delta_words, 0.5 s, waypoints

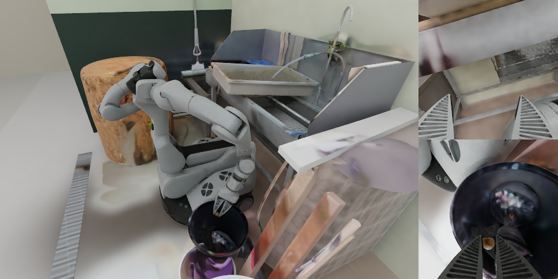R 44 947 706, -40 91 -15, 90 35 -25, 22. L -15 665 1397, 87 34 34, 25 28 -93, 119. Camera 1314, 0 56 83, 100 0 0

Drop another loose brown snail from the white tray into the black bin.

R left 8 down 15 near 15 tipaway 0 close 5
